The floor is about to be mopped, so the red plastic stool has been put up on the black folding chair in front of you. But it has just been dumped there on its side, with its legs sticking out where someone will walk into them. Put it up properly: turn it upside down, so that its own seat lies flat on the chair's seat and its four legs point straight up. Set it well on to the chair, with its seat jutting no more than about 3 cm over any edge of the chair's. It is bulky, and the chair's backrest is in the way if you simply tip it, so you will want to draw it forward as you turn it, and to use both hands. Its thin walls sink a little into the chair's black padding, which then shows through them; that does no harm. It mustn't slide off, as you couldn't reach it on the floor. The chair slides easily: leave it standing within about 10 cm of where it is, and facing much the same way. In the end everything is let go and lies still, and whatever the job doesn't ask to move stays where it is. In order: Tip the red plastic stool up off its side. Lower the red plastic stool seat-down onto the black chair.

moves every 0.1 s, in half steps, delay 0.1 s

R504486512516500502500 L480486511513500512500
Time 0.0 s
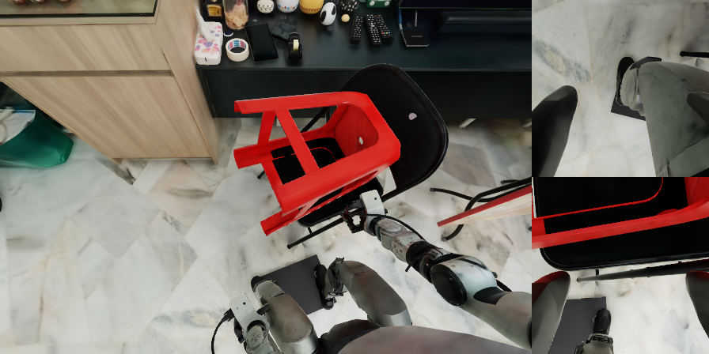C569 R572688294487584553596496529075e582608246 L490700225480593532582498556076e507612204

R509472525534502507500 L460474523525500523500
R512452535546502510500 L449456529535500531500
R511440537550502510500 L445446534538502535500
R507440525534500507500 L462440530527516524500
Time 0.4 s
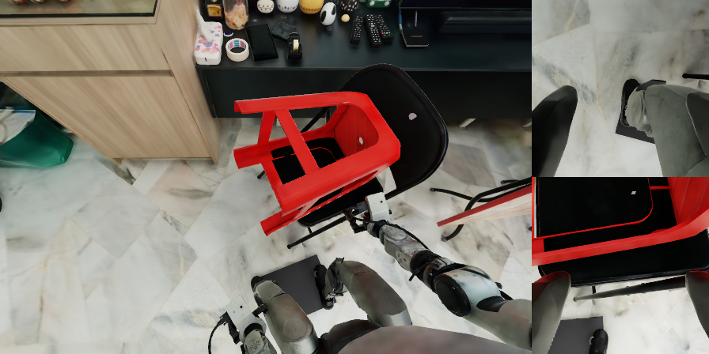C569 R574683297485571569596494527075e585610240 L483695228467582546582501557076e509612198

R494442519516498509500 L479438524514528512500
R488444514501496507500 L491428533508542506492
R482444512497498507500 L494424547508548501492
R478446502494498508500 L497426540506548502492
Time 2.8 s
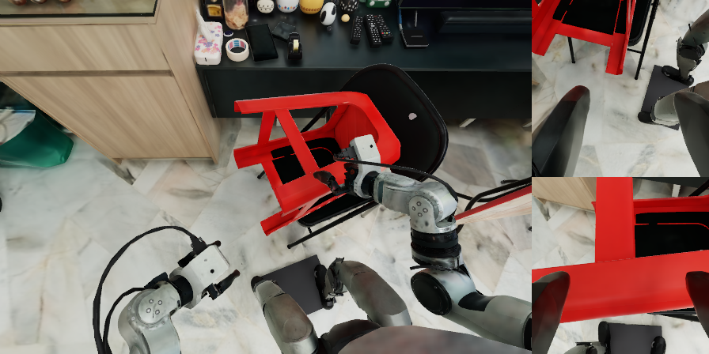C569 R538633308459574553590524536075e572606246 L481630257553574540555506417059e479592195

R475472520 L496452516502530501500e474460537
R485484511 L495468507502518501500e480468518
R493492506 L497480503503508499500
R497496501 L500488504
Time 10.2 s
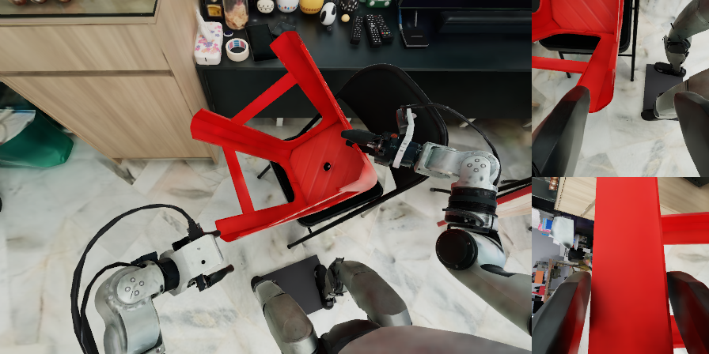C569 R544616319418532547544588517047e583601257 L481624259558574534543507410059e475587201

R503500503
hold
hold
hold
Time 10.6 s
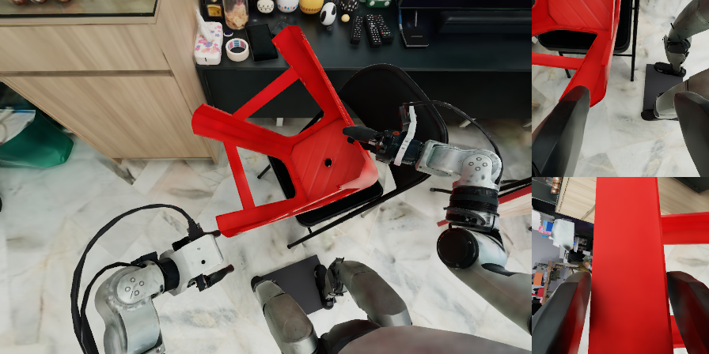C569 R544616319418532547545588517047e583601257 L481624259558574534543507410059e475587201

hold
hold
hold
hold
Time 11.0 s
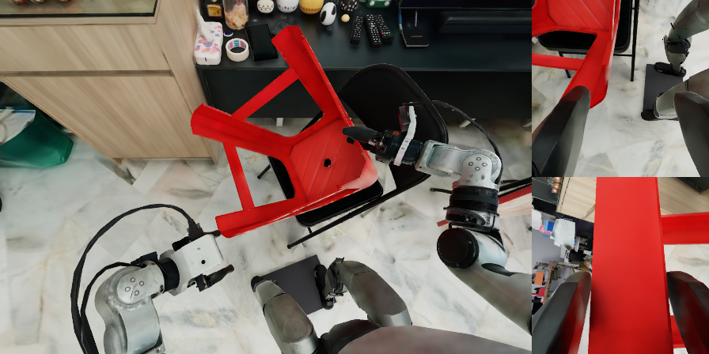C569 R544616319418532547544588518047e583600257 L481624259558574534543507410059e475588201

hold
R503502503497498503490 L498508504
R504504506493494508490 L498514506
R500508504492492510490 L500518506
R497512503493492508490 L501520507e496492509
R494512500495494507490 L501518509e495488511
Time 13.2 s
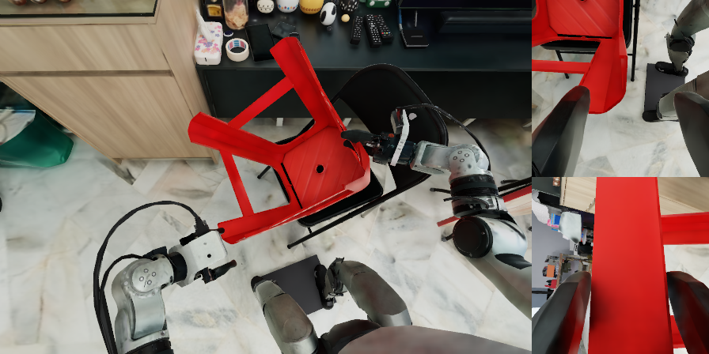C569 R545623321414529541538591515047e588596261 L481632262559574533543506410059e475586205

R498508499 L504506506e495490507
R499508497 L507504505
R501508498 L504504502
R499508497
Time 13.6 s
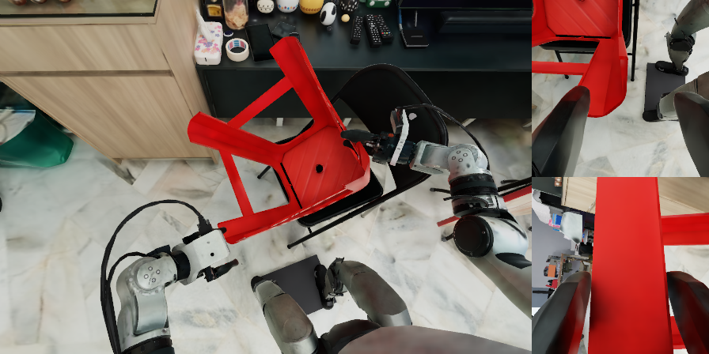C569 R545623321413529541538591516047e588596262 L482633262559574532542506409059e474585206

R499508497 L500498504
R499508497
R499508497
R501508498
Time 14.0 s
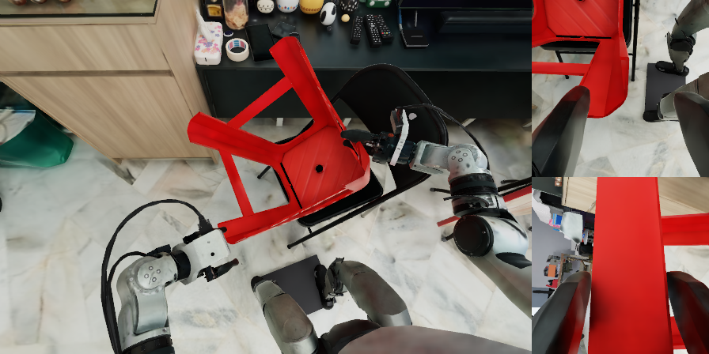C569 R544623321413528541537591516047e588596262 L482633262559574533542507409059e474585206

R502508496
R500506496
R500506496
R500506496
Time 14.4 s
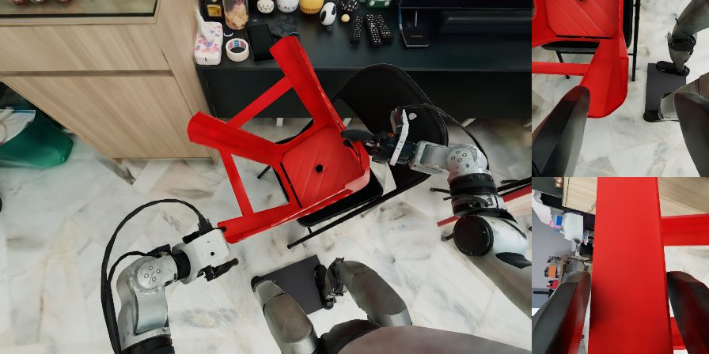C569 R544623321413528541537591516047e587596262 L482633263559574533542507409059e474585206

R502506496
R502506496
R500506496 L507510503499500502484
R502506496 L514518508497500501484
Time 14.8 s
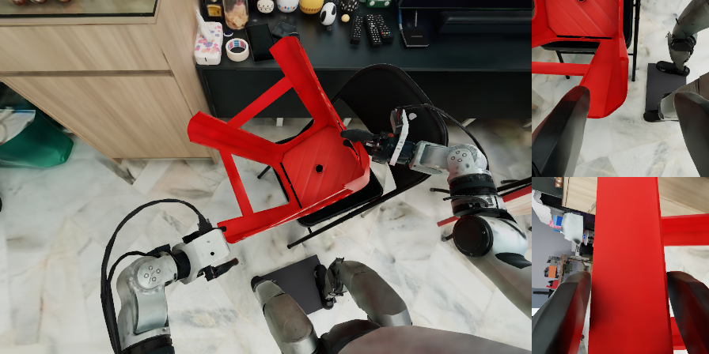C569 R544623321413528542537591516047e587596262 L482633263559574533542507410052e475586207

R501504498 L518524509497500501491
R499504497 L515526506
R501504498 L511524505
R501504498 L509522504
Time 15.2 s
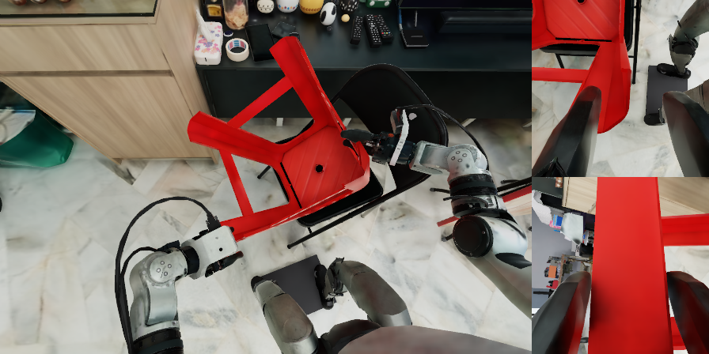C569 R544623321413528542537591516047e587596262 L485636265559574533542507410043e476587208

R499504497 L509520504
R499504497 L507518503
R501504498 L509516504
R499504497 L507516503
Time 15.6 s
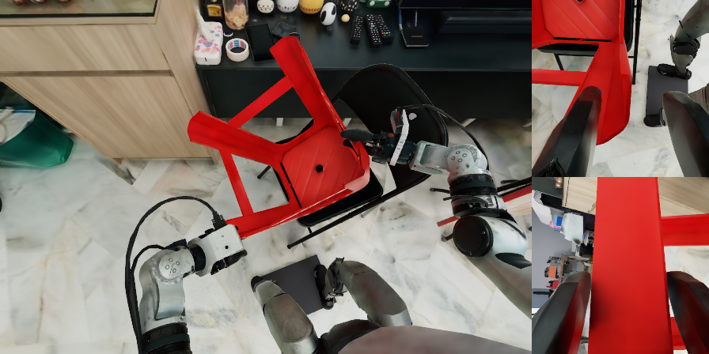C569 R545623321414528542537591516047e587596262 L487639266559574533542507410043e477589209

R499504497 L506514500
R499504497 L504512500498502504491
R499504497 L506510500498502504491
L508512501499502502495
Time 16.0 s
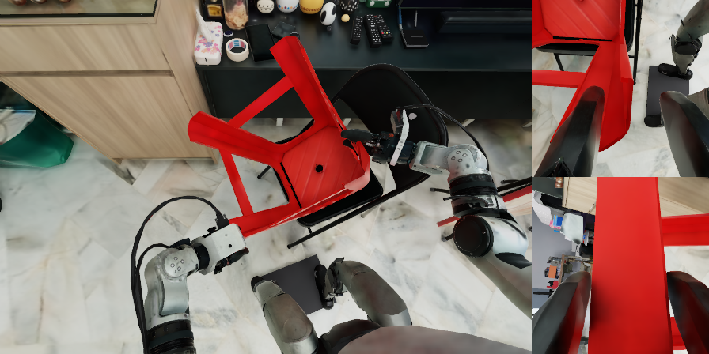C569 R545623321414528542537591516047e587596262 L488640266558575533542507410035e477590210

L508510501
L506510500
L504510500
L506510500
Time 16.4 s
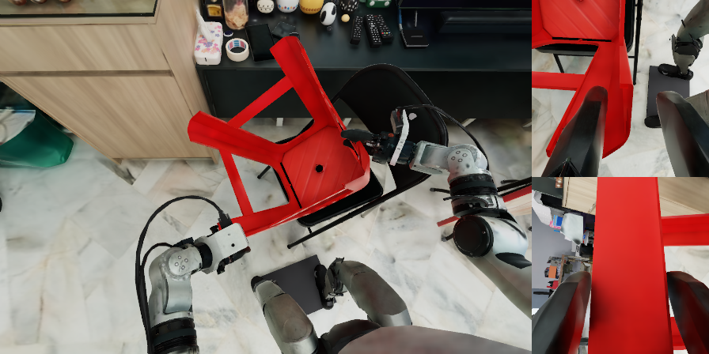C569 R545623321414528542537591516047e587596262 L489642267558574533543507410035e478590210

L504508502
L504508502
L504508500
L506510500
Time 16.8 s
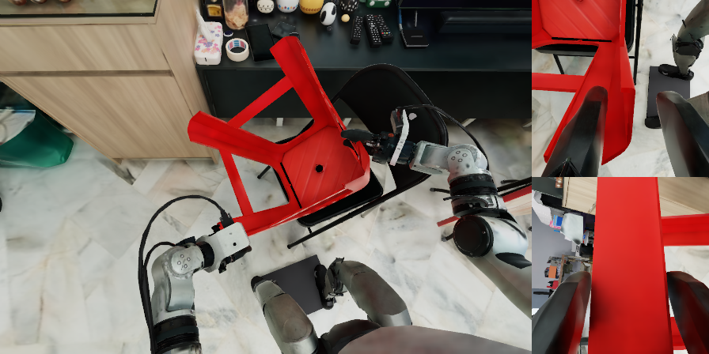C569 R545623321414528542537591516047e587596262 L490642267558574533543507410035e478591211

L506508500
L506510500
L504508500
L504510500
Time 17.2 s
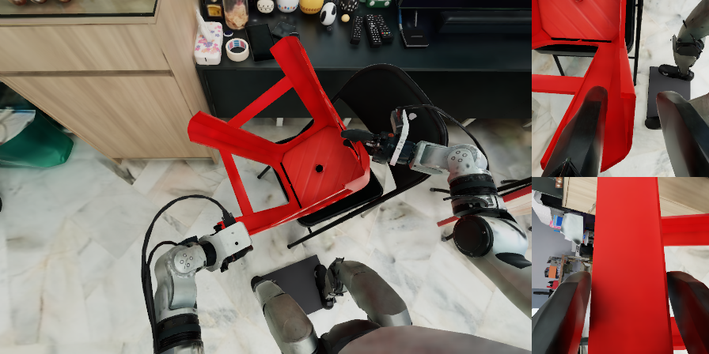C569 R545623321414528542537591516047e587596262 L490643268558574533543507410035e479591211

L504508500
L504506500499502502465
L503504499499502502465
L503502497497502501479
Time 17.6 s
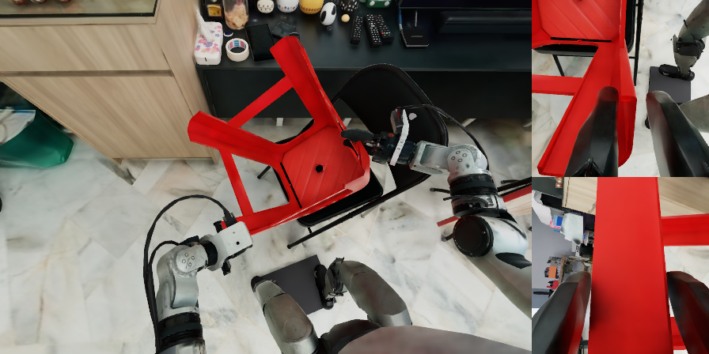C569 R544623321413528541537591516047e587596262 L490644268557574534544508410008e479591211

L505502493497504501492
L505502493497504501492
L506502496497504501492
L506502496
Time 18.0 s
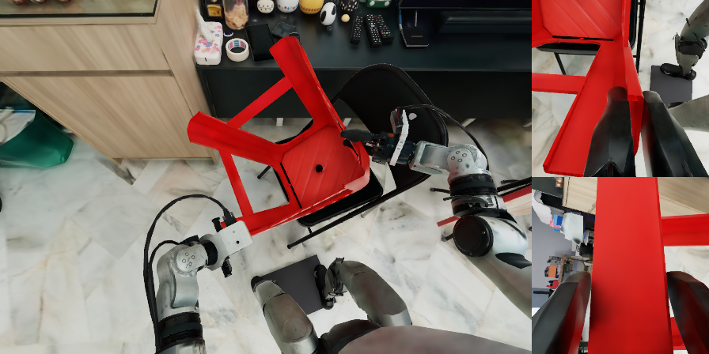C569 R544623321413528541537591516047e587596262 L490644268557575534543507410008e479591211

L504502495
L503502497
L505502498
L503502497
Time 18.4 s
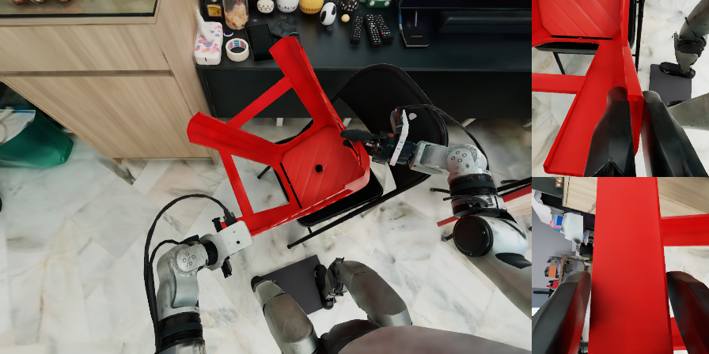C569 R544623321413528541537591516047e587596262 L490644268557575533543507410008e479591211

hold
hold
hold
R500502500498500499529
R500502500498500499529
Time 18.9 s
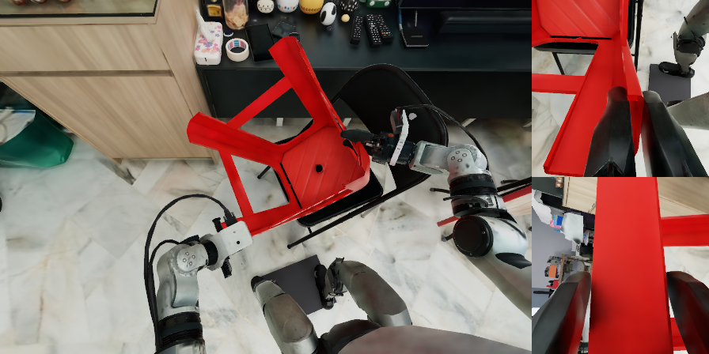C569 R544623321413527542537592516051e587596262 L490644268557575532542507409008e479591212

R502502501498500499524
R506504500499502497506
R506504500 L497502501
R506502500 L497502501
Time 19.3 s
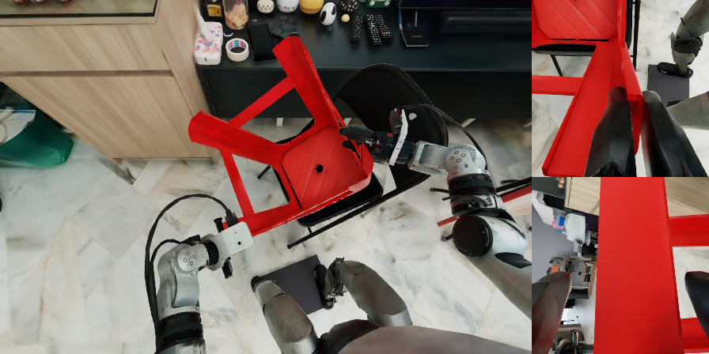C569 R544623321413527542537592516074e587596262 L491644268558575531541507409008e479591212

R504502502 L497502501
R530484500 L497504501
R556466499 L496504500
R581442488503500503500 L496504500
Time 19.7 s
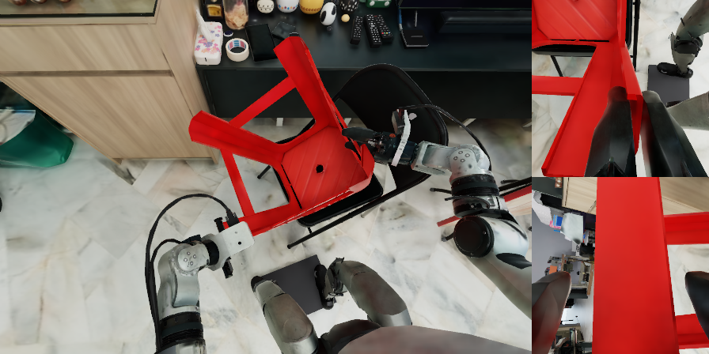C569 R549622320414529541538592514075e590596261 L491644268558575532541507409007e479591212

R589424483506500507500 L496504500
R593412469509500510500 L499504497498500499495
R589408461509500510500 L499502497498500499495
R584408452510500513500 L499502497498498499495
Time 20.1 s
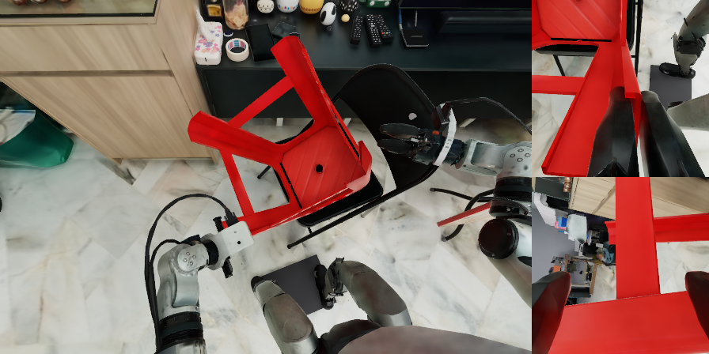C569 R565610315413526541534593514075e601595257 L491644268558575533542508409006e479591212

R584408448510500513500
R576404440511498515500
R568400439512498518500
R558410444512498518500
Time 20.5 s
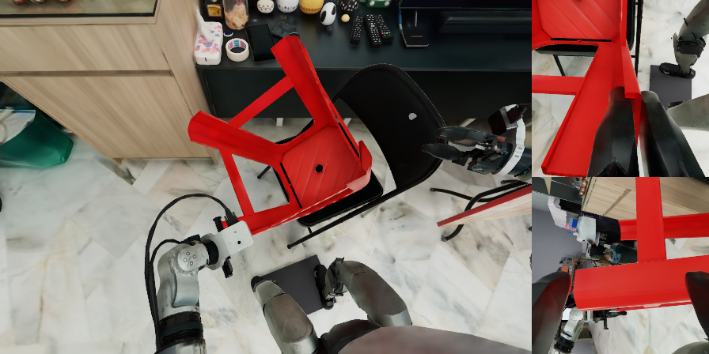C569 R581598305412522542531594516075e614591249 L491644268558575533542508409006e479591212

R553416450512500518500 L499502497
R532440474513502512500
R515458491510502508500 L499502497
R505474504509502504500 L499502497
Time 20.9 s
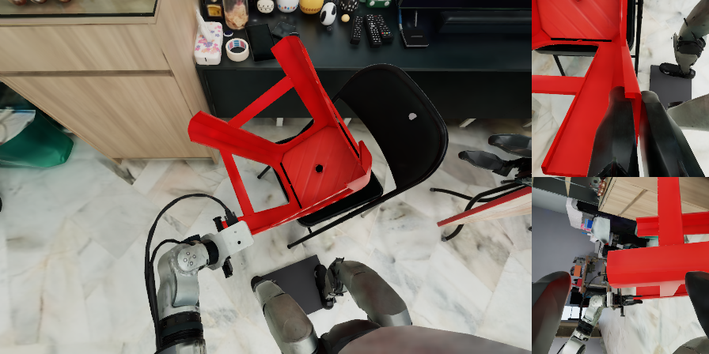C569 R587589298410514542524595519075e622586243 L491644268558575533542508409006e479591212

R508484506506504500500 L499502497
R508490506504504500500 L499502497
R508492506 L499504497
R507494505 L499502497
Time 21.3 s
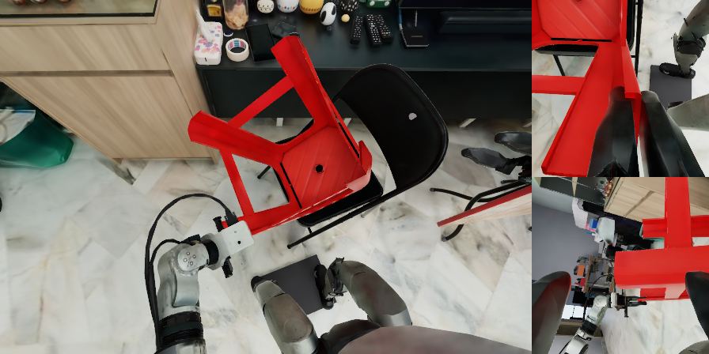C569 R587588298410513543524595521075e622586243 L491644268558575533542508409006e479591212

R505496504 L499502497
R506498502 L499502497
L499502497
L499502497
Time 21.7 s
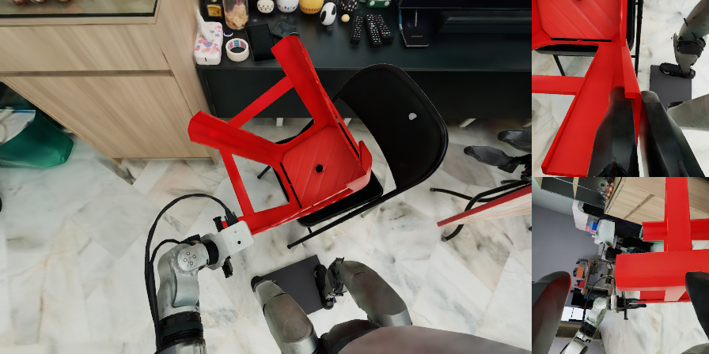C569 R588587299411513544524595521075e622586243 L491644268558575533542508409006e479591212

L499502497
L499502497
L523486507497500503495
L545470516495500507495
L550468516494500508495
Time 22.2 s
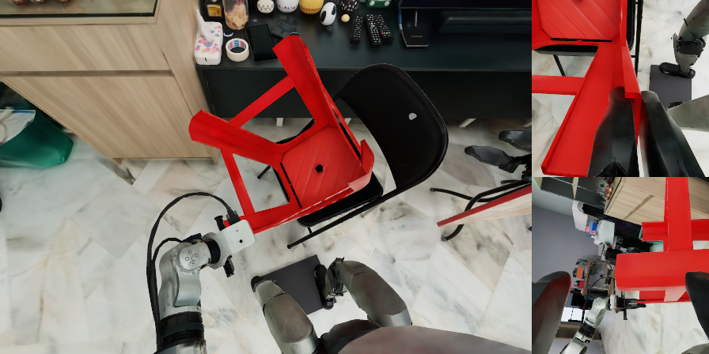C569 R588587299411513544524595521075e622586243 L494642270556576532541508409006e478591211

L540474512497500507495
L530482510496500505495
L527484509
L525482508497500503495
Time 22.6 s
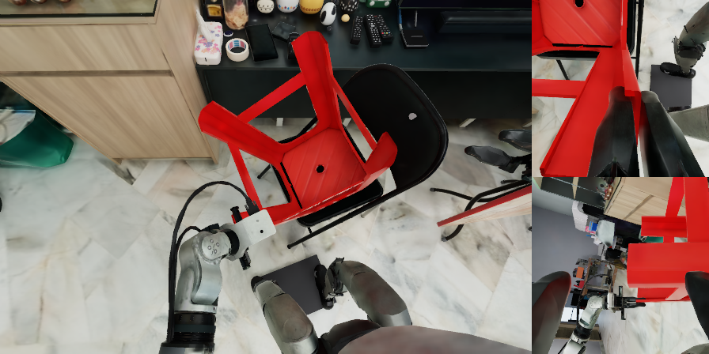C569 R588587299411513544524595521075e622586243 L500638272553579531541508409006e478590212

L527482509496500505495
L527482509
L525482508497500503495
L525482508497500503495
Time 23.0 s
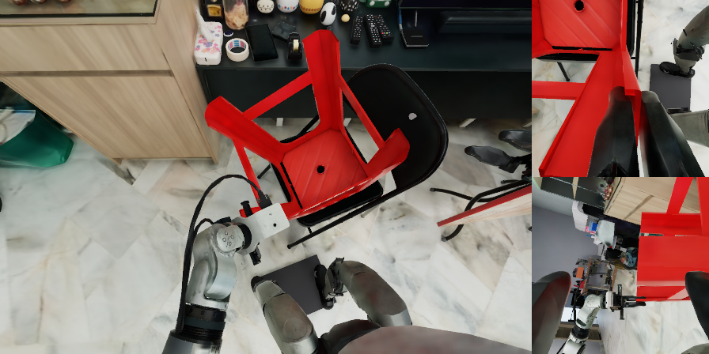C569 R588587299411513544524595521075e622586243 L505635274551581530541508409006e478589214

L527482509496500505495
L528482511
L526482511498500504495
L524484510498500504495
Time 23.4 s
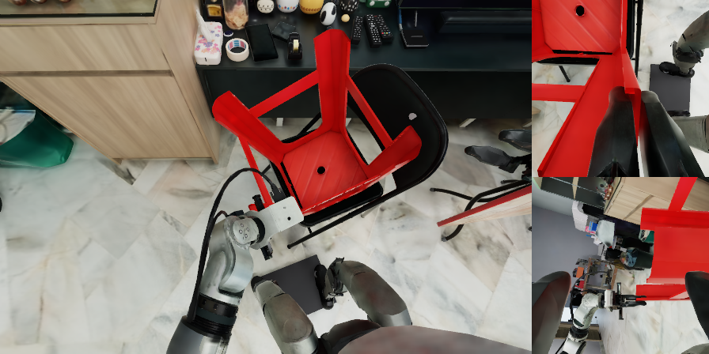C569 R588587299411513544524595521075e622586243 L510633276549582529540509409006e479589217

L524484510496498505495
L526484511496498505495
L523484512
L521486511498498504495
